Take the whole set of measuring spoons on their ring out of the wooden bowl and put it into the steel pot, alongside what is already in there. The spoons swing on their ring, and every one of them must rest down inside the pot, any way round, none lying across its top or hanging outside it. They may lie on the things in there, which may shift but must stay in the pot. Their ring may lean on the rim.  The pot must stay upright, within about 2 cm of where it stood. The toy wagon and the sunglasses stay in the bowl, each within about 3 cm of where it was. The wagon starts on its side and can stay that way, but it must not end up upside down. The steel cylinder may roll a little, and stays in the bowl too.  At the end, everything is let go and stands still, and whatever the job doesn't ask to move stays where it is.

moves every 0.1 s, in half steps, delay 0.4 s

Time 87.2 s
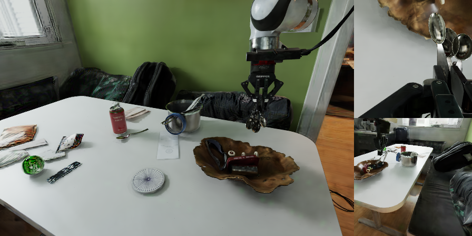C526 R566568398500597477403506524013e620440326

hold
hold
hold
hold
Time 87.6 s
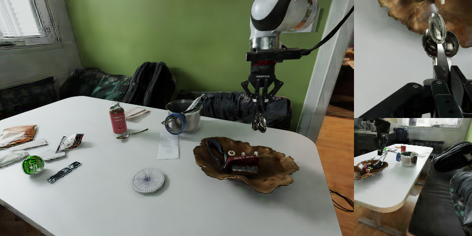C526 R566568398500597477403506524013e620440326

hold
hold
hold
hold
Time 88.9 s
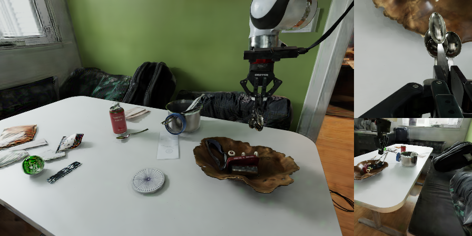C526 R564565401498598480406506535013e620440327

R423498565502556508490
R422498567503556507490
R422498567503556507490
R421498569505556508490
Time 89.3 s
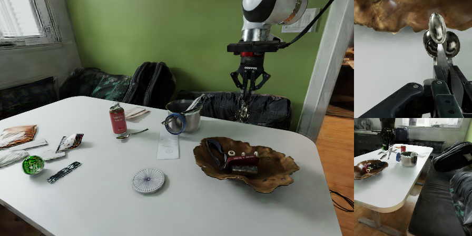C526 R556562407493598483417504556013e618442328

R420500570505558508490
R419500572505558508490
R419502572505558508490
R417504575505556508490
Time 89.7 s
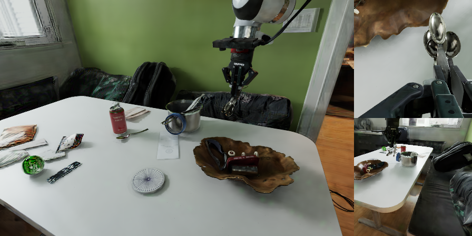C526 R546559416487598488438501578013e613446332

R416506577505556508490
R415508579504556509490
R413510582504556509490
R412516587505556508490
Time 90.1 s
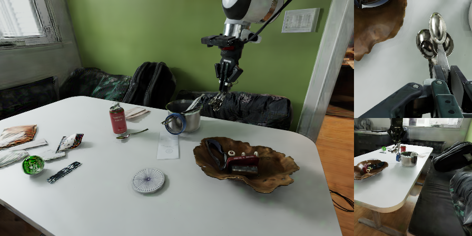C526 R538558423483598494459498591013e609449334

R411518588506556509490
R427520570505542508490
R428524568505538508490
R432524566505534508490
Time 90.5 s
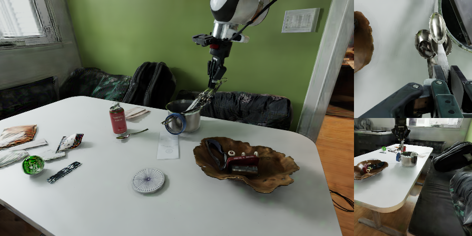C526 R527557434481598502488496599013e603456337

R434522567503534507490
R448520552501524506490
R452524546501520506490
R458524540501516506490
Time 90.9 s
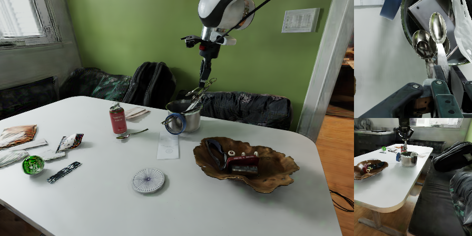C526 R518558442481598509509493599013e597465341

R463522536500516504490
R466520531500514504490
R470520529500512504490
R473518528500510504490
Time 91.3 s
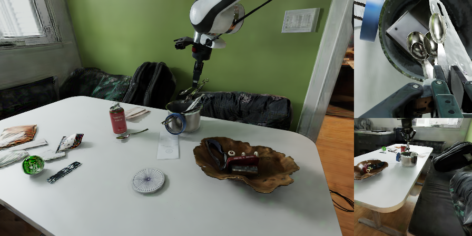C526 R513560447482598513518491598013e594472344

R474518526500510504490
R476518527498510506490
R480516525498508506490
R484514521498506506490
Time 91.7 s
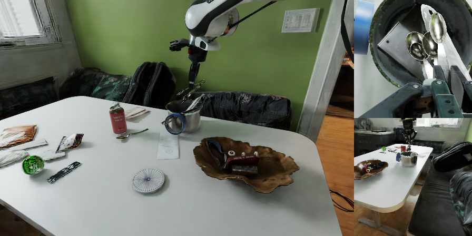C526 R509562450483597514524490596013e592479346

R488512519498504506490
R490510515498504506490
R494510513497504505490
R495510511497504505490
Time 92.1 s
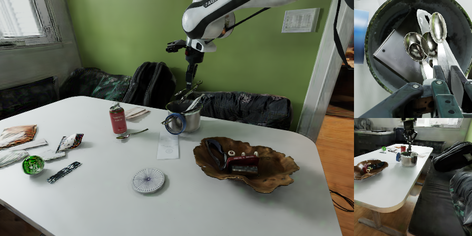C526 R507563452483597516527489596013e591483347

R495508511497502505490
R496506507
R495504504
R496500500
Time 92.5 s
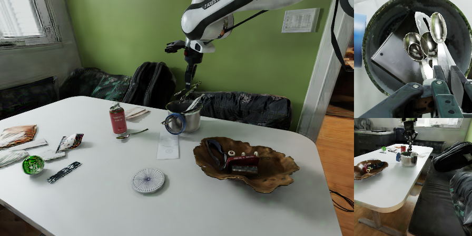C526 R507563453483597516528490595013e590485348

R495498497
R498498496
R500498496
hold
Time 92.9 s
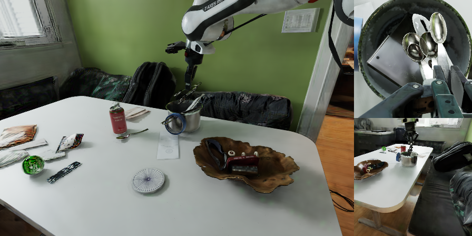C526 R506565454482597515529491595013e591487349

hold
hold
hold
hold
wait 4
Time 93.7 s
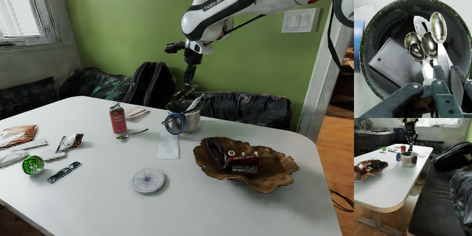C526 R506564454481597515529491595013e591487349

hold
hold
hold
hold
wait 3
